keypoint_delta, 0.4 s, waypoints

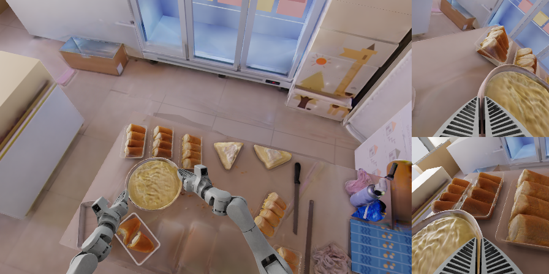R -131 1197 480, -58 54 61, 81 47 35, 5. L -387 1193 369, 1 62 78, 81 -47 36, 5. Camera 1294, 0 87 49, 100 0 0

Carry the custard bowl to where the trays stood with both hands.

R590488388522500521515496514 L574489432522502493529497502
